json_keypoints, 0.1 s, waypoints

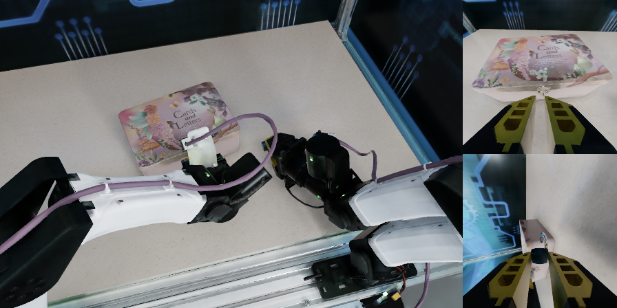R 289 -192 80, 87 32 -37, -33 -16 -93, 23. L 286 -21 89, 86 14 -49, 16 -99 -1, 12. Camera -103 -8 702, 53 -13 -84, -23 -97 0
{"right": {"points": [184.1, -230.3, 124.5, 295.8, -188.0, 100.3, 281.5, -195.0, 60.2]}, "left": {"points": [182.9, -37.9, 147.0, 288.9, -36.7, 88.5, 283.9, -4.8, 88.9]}}

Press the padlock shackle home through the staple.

{"right": {"points": [184.3, -230.8, 124.7, 292.1, -190.5, 89.5, 285.5, -193.8, 70.9]}, "left": {"points": [193.3, -6.3, 181.0, 284.9, -16.2, 103.4, 285.1, 6.3, 104.0]}}
